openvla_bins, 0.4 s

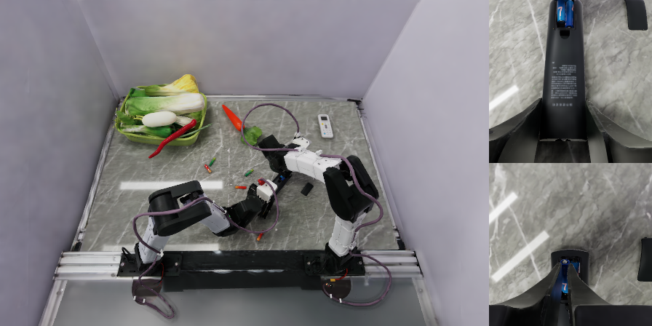R 166 22 1059, 40 -5 92, 78 54 -31, 9. L 81 131 1020, 57 -44 69, 78 54 -31, 47. Camera 953, 2 -52 -85

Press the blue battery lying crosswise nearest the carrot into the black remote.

128 129 127 129 129 128 65 128 128 128 128 128 128 5
